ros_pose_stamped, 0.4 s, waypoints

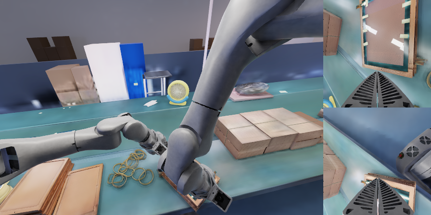R 182 -147 82, 34 -43 -84, -57 62 -55, 0. L 369 16 80, 38 -41 -83, -53 64 -56, 0. Base. Camera -115 26 632, 87 3 -50, 1 -100 -4
right_pose: {position: {x: 0.1820, y: -0.1475, z: 0.0820}, orientation: {x: -0.342, y: 0.895, z: -0.273, w: 0.085}}
right_gripper: {position: 0.0000}
left_pose: {position: {x: 0.3694, y: 0.0164, z: 0.0797}, orientation: {x: -0.331, y: 0.897, z: -0.268, w: 0.114}}
left_gripper: {position: 0.0000}
base: {forward: 0.0000, left: 0.0000, turn_left: 0.000}

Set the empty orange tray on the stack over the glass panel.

right_pose: {position: {x: 0.1831, y: -0.1463, z: 0.0818}, orientation: {x: -0.342, y: 0.895, z: -0.274, w: 0.082}}
left_pose: {position: {x: 0.3703, y: 0.0171, z: 0.0806}, orientation: {x: -0.333, y: 0.896, z: -0.269, w: 0.116}}
base: {forward: 0.0002, left: 0.0007, turn_left: 0.000}
